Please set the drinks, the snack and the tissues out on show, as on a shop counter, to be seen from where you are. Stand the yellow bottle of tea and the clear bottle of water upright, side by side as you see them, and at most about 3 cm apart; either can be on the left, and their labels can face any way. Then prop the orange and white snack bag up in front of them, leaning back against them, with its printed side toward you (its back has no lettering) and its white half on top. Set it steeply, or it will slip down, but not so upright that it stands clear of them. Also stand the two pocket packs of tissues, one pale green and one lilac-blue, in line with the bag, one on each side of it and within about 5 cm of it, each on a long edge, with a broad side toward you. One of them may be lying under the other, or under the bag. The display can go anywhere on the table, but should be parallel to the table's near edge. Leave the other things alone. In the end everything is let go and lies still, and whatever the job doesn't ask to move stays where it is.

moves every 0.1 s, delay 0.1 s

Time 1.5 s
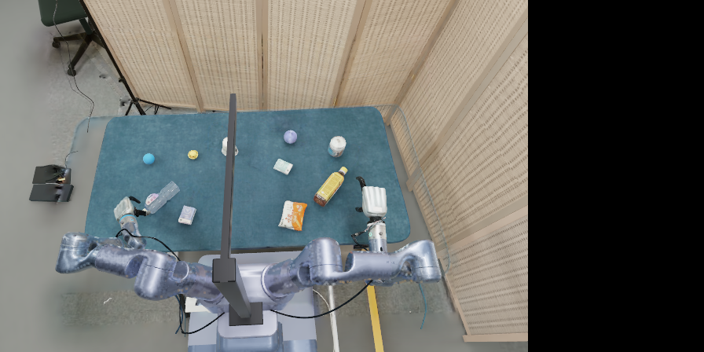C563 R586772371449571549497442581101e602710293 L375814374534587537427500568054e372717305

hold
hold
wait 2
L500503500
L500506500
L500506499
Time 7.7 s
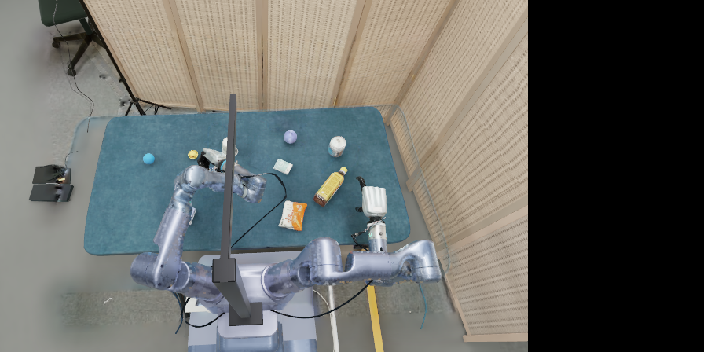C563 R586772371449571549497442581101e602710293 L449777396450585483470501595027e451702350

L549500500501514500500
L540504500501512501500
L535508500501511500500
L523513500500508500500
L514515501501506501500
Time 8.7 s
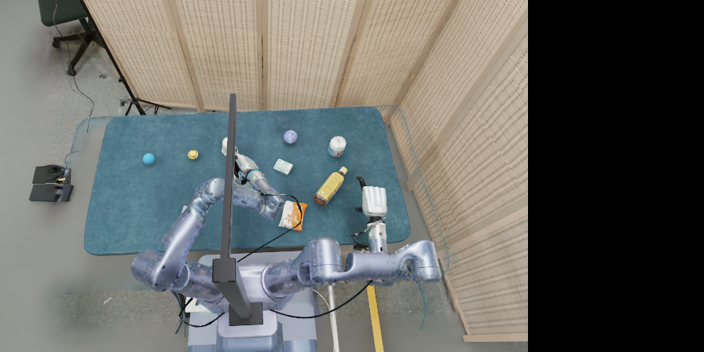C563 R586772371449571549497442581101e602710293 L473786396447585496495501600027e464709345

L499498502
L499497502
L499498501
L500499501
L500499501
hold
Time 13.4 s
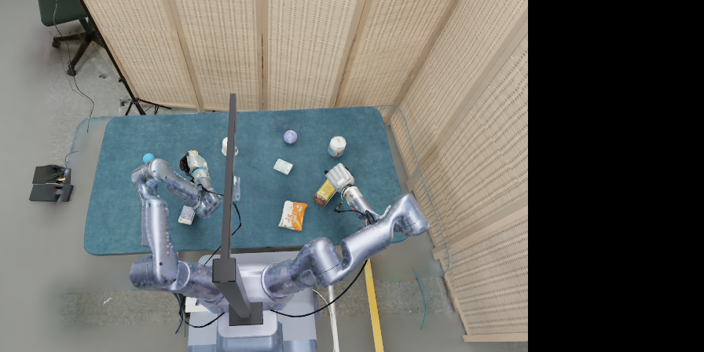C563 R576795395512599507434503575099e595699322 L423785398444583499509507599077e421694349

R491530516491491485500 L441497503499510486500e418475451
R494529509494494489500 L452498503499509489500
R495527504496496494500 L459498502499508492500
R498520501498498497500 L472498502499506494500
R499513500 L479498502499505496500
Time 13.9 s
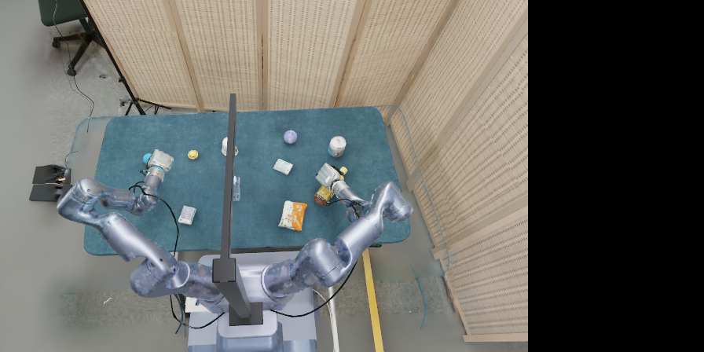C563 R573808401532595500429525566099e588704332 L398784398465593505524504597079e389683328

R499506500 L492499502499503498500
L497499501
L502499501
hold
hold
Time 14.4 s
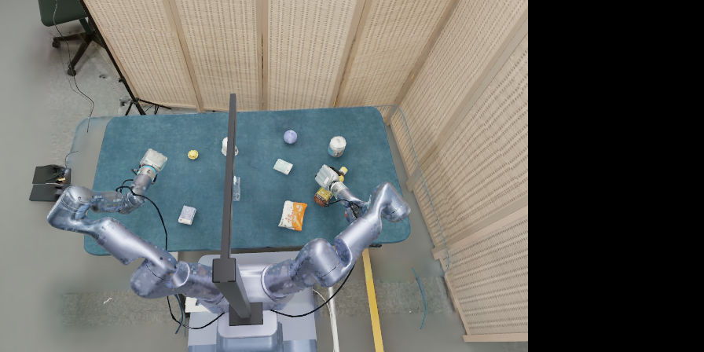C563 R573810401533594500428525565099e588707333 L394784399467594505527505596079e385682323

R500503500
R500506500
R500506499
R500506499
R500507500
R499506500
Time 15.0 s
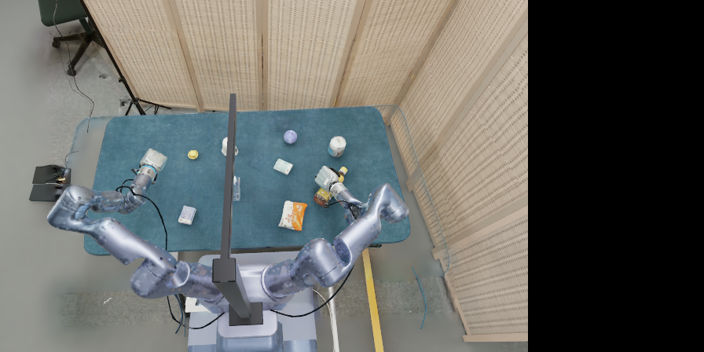C563 R573812401533594500429525565099e588709333 L394783399467594505527504596079e385682323

R499506499
R500506500
R500506499
R500506500
R500507500
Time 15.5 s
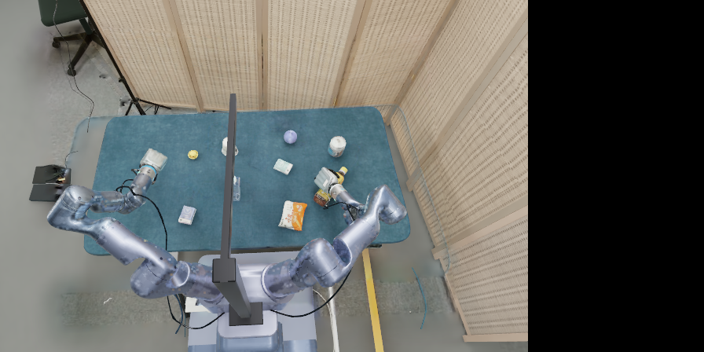C563 R573815401533594500429525565098e587712333 L394783399467594505527504596079e385682323

R500506500
R499506499
R500506500
R500506499
R500505500
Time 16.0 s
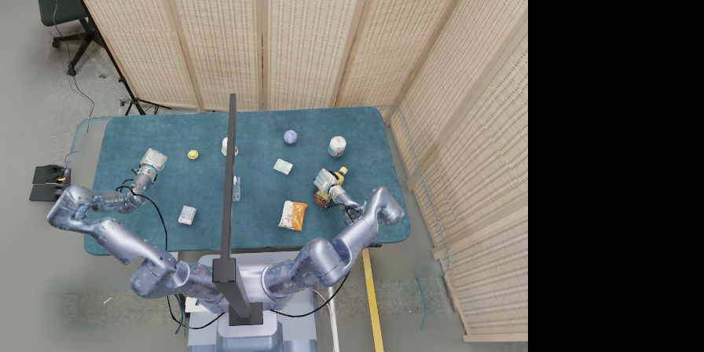C563 R573818401533594500428525565098e587714333 L394783399467594505527504596079e385682323

R499505500
R500503500499500500460
R500501499499500500460
R500501499500500500460
R500500500500500500460
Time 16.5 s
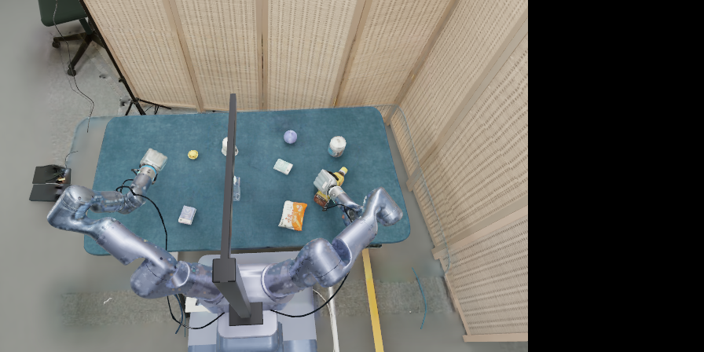C563 R573820401533594499429525565056e586716334 L394783399467594505527504596079e385682323

R500500500500500500460
R500500500500500500460
R500500500500500500460
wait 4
R500489500
R500479500
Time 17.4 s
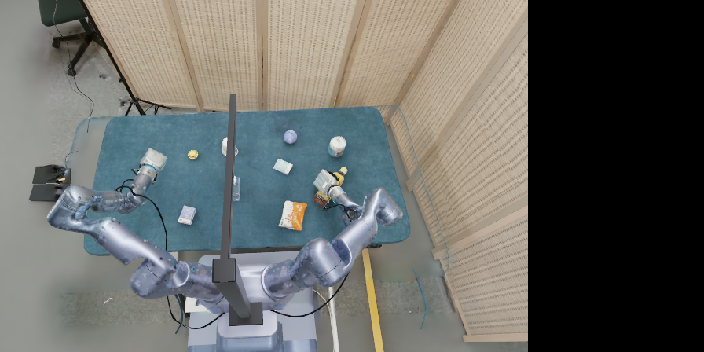C563 R573820400533595499429526565055e587715333 L394783399467594505527504596079e385682323

R501469496501493500490
R501464491502487500490
R500476475502479498490
R499488463502474499490
R498496454501471499490
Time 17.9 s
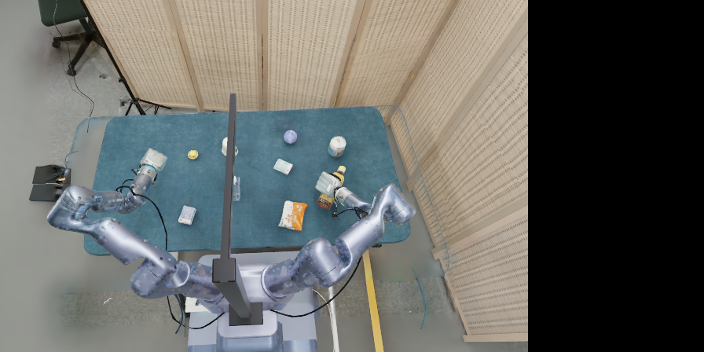C563 R572809392532595505416526548055e590704330 L394783399467594505527504596079e385682323

R497496453502470500490
R495500460502473501490
R494505466501476501490
R494514479500484501490
R495521489500491502490
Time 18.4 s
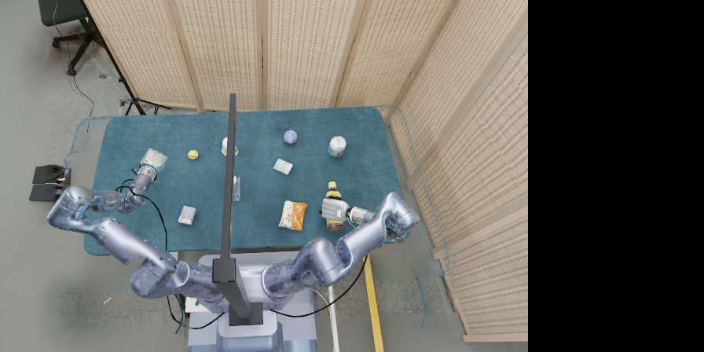C563 R572812370527594520404527505055e592709326 L394783399467594505527504596079e385682323

R496520496501496501490
R496514498
R497508501
R498505503
R498500503
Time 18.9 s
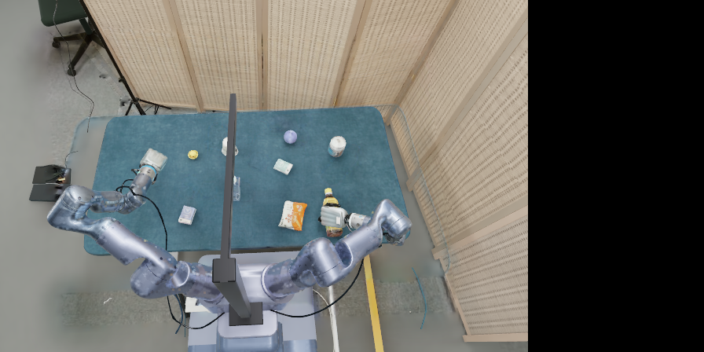C563 R572820369527594521404527501055e592718326 L394783399467594505527504596079e385682323

R498499502
R499499501500500501537
R499499501500500501537
R499499501501500501526
R498500501500500501507
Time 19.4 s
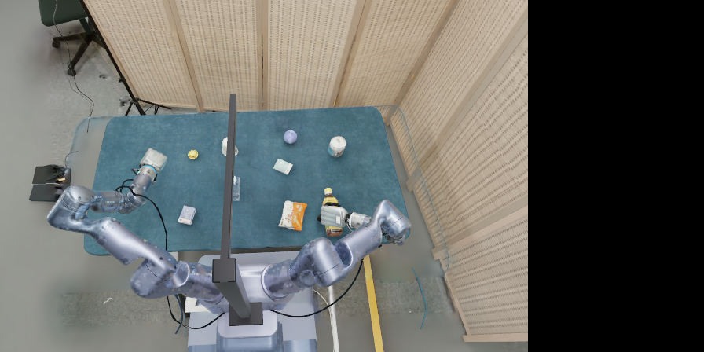C563 R572820369525594521403526501079e592719326 L394783399467594505527504596079e385682323

hold
hold
hold
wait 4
R500489499
R500478499
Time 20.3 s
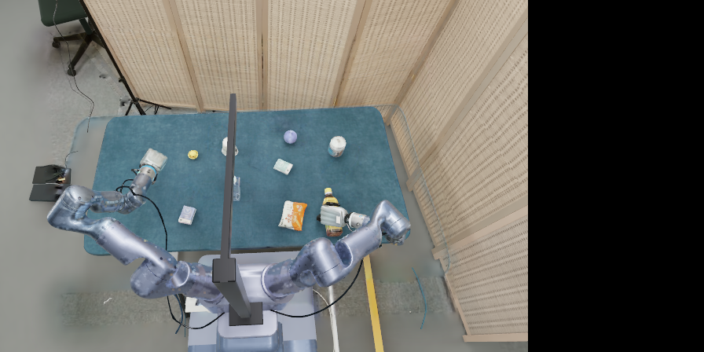C563 R571818369524595521403524501080e592717325 L394783399467594505527504596079e385682323

R502477500501506500500
R501482499501513501500
R500489497501522504500
R501493497501528505500
R500496494500530505500
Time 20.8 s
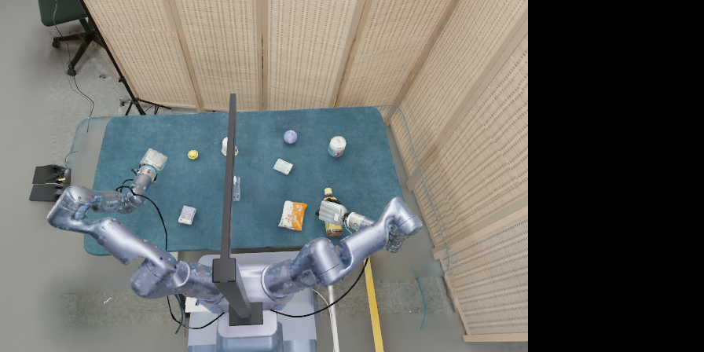C563 R569810369525595518405520522080e595709322 L394783399467594505527504596079e385682323

R500496495500531505500
R500497495500532506505
R500497495500532507505
R499498496500532507500
R500498497500532507500
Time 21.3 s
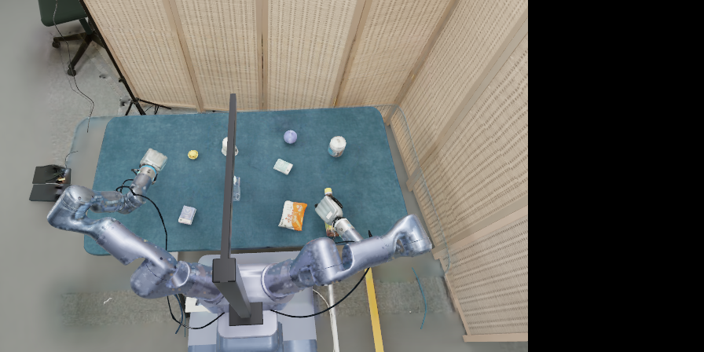C563 R569808367523597507428512569082e599712310 L394783399467594505527504596079e385682323

R500499498500532508500
R501499499500532508500
R502499501501531507500
R502499502501531506500
R503500502501532506505
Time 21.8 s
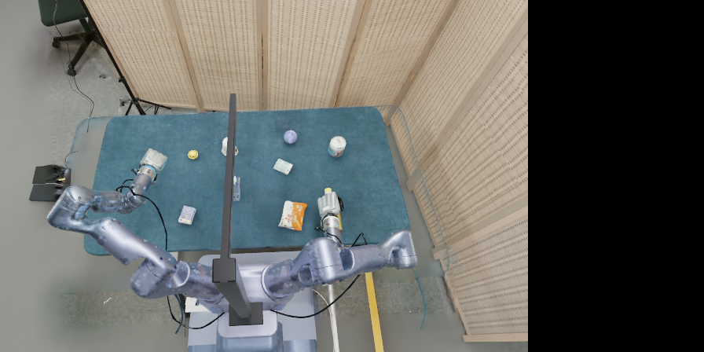C563 R569807367513599498474506596082e596729306 L394783399467594505527504596079e385682323

R502500504502532507505
R503500505502531506500
R504500505502530506500
R503501505502530506500
R504501505501531505500
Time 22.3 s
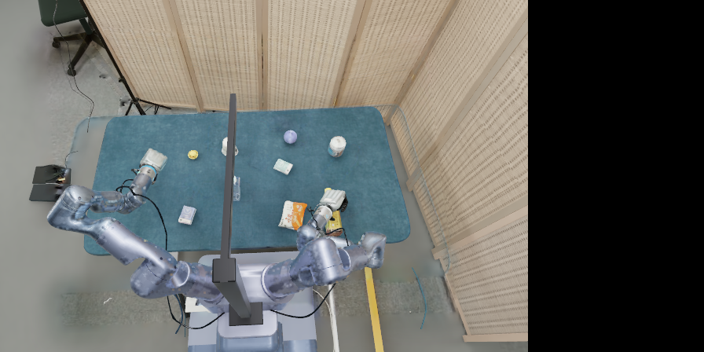C563 R572807370500600497533503594084e580749313 L394783399467594505527504596079e385682323

R502501504501531505500
R501501503502531506500
R500502502502530506500
R500503501502530505500
R498503500502530505500
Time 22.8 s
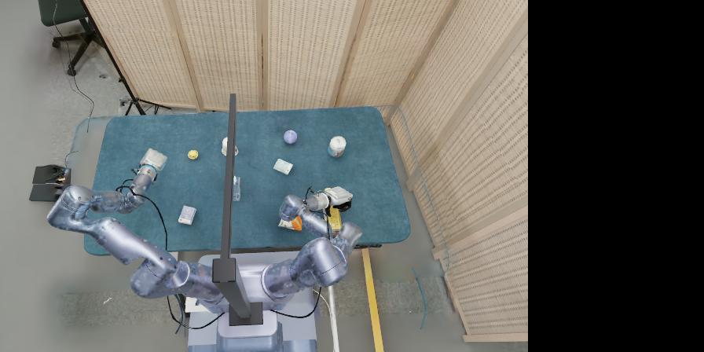C563 R573807372492600502574505567084e564756323 L394783399467594505527504596079e385682323

R497503499502530505500
R496502498502527505500e482488526
R496502497502525505500e487486524
R498501497502521504500
R498502498501518503500
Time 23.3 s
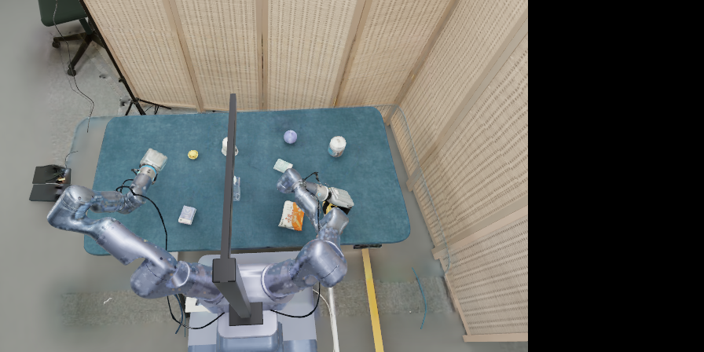C563 R572809370486598511597511524084e553752334 L394783399467594505527504596079e385682323

R499501499501512502500
R499500502501508502500
R500500501501504501500e503493506
Re504495503
hold
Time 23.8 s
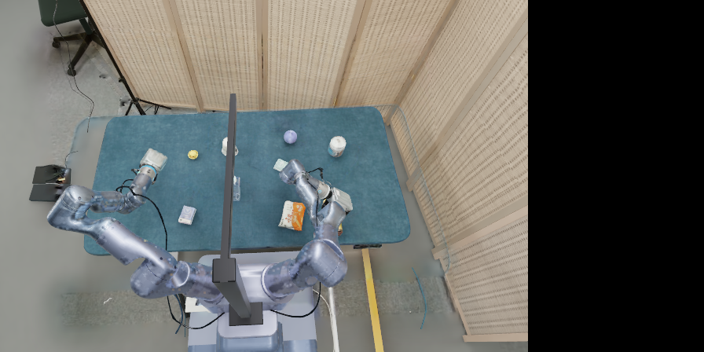C563 R571810370485598515599514507084e550749338 L394783399467594505527504596079e385682323

hold
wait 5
R501503500
R500506500
R500506500
R499507500
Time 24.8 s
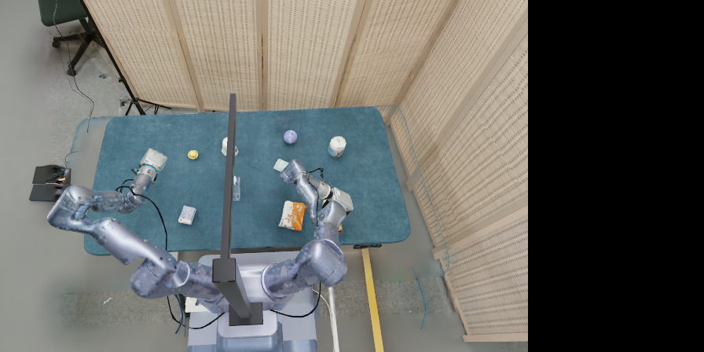C563 R572811370486598515599513507084e550749338 L394783399467594505527504596080e385682323

R499507501
R498506500e501496503
R498506501e502495504
R499507501
R499506501
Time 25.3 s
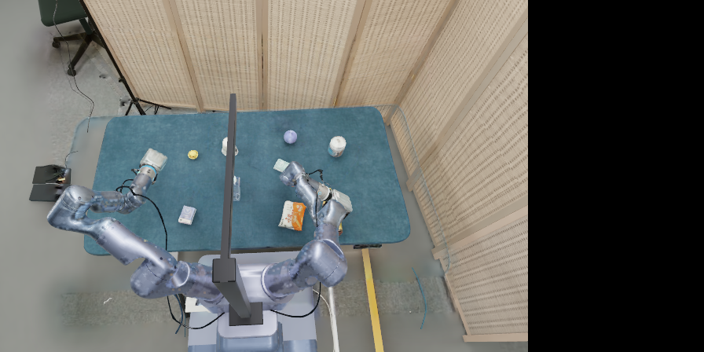C563 R572814369486598515599513507084e550748339 L394783399467594505527504596080e385682323

R499506501
R498508500
R498507500
R498506501e500496504
R498507501e500495505
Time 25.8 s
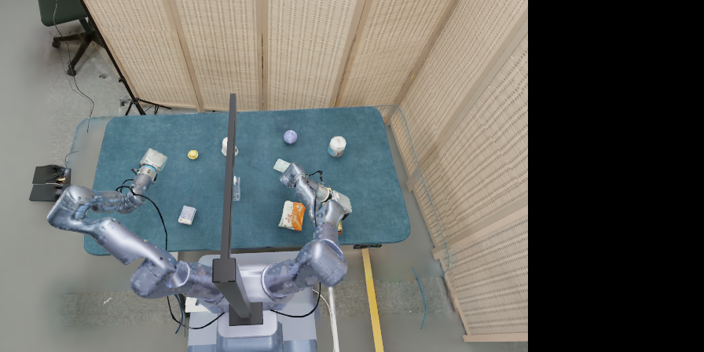C563 R572817369486598515599513507085e550749339 L394783399467594505527504596080e385682323

R499505501
R499505501
R499505501
R498504501500499500460
R497502500500499500460
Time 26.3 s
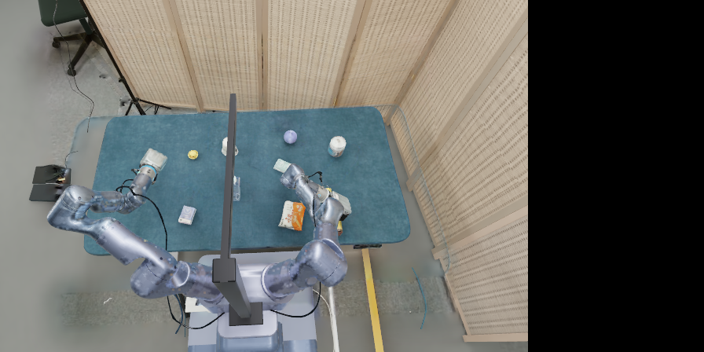C563 R572819370486598515599513507077e550748340 L394783399467594505527504596080e385682323

R498501500500500500460
R499501500500500500460
R499501500500500500460
R499500500500500500460
hold
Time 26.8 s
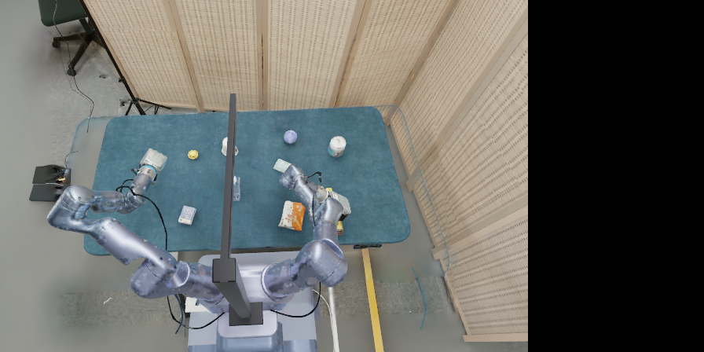C563 R572820370486598515599513507053e549748340 L394783399467594505527504596080e385682323

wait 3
R500492500
R500484500
R501476507503498502490
R500473515506497504490
R495476527510495508490
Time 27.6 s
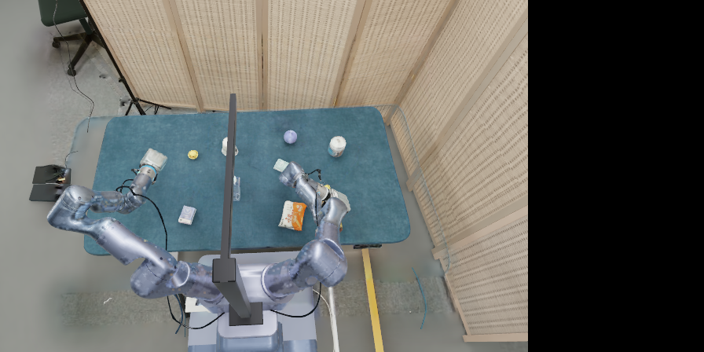C563 R570814372481597517598517511053e553746340 L394783399467594505527504596080e385682323

R491480536512493510490e522484504
R485483545516490512490e523485502
R482483550518488514490
R477486550521487515490
R474487548522486515490
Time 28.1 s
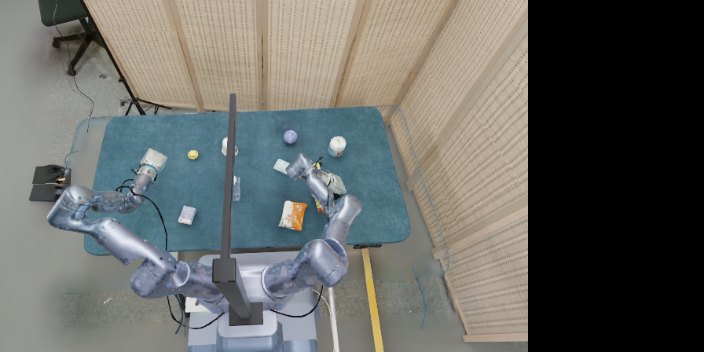C563 R560805392456583534588533534053e563742339 L394783399467594505527504596080e385682323

R469489538522485515490
R469489530522485515490
R464491515522484515490
R459493505522483515490
R454494493521482515490
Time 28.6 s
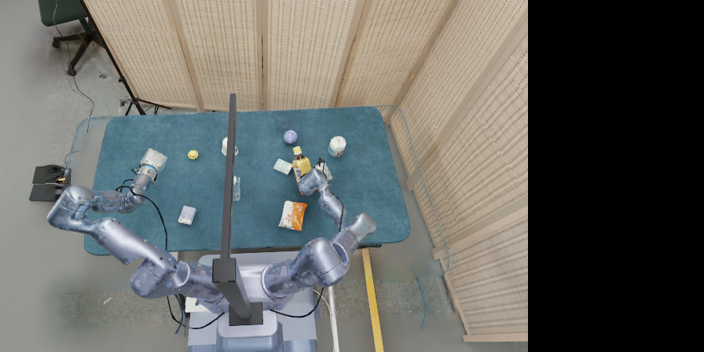C563 R541801406425551542563536569053e573748325 L394783399467594505527504596080e385682323

R453493486521481515490
R448493480520480515490e512509446
R445493477519480515490e508504453
R444493480517478514490
R446494486516479515490
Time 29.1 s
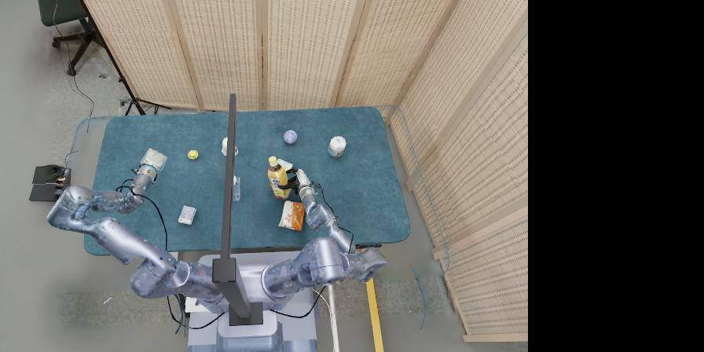C563 R516799396404516523526522594053e578755301 L394783399467594505527504596080e385682323

R450494495514481514490
R452494500512481513490
R460497505510483512490
R464499507509485511490
R474504506507489509490
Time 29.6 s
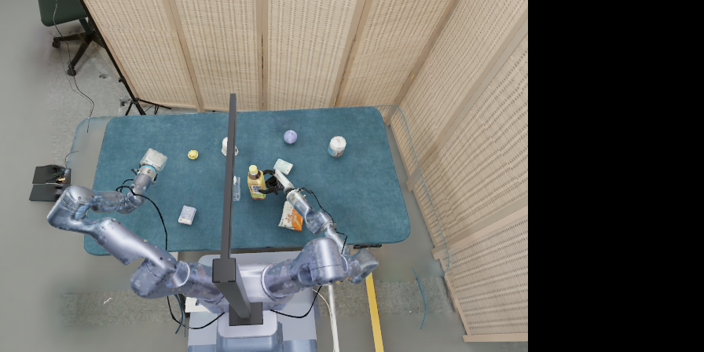C563 R493801395401492491491505599053e572759302 L394783399467594505527504596080e385682323

R480507505506491507490
R488506503504495505490
R492502501503497504490
R495497500502498503490
R498495501
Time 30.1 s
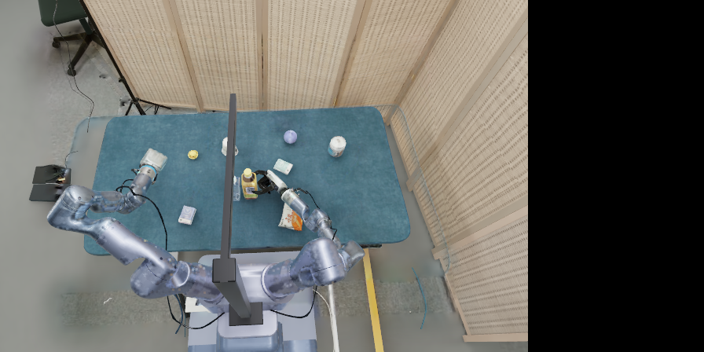C563 R488806396402487483482499598053e565762309 L394783399467594505527504596080e385682323

R498493501
R499494500
R499495500
R499495500
R500496501
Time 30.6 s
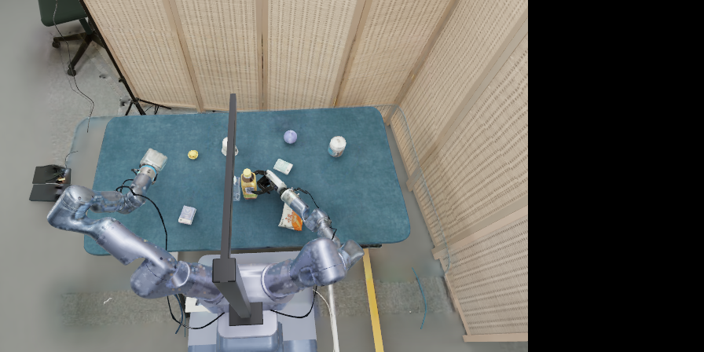C563 R488806396403486482482498598053e565762309 L394783399467594505527504596080e385682323

R500497501
R499498500
hold
hold
hold
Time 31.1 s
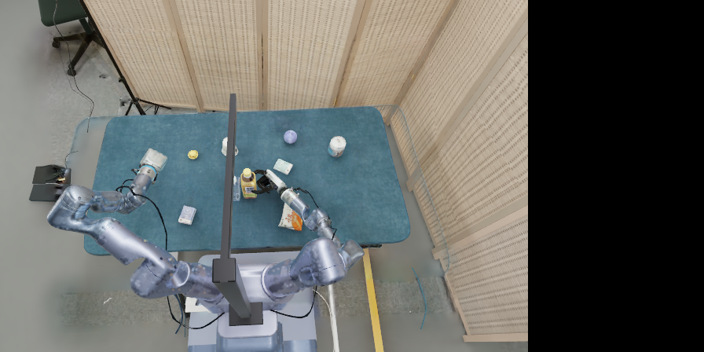C563 R488805396403485482482498598053e564762309 L394783399467594505527504596080e385682323

R501504499
R501508498
R500509499
R498505499
R498502499500500501539
R498501500500500500539
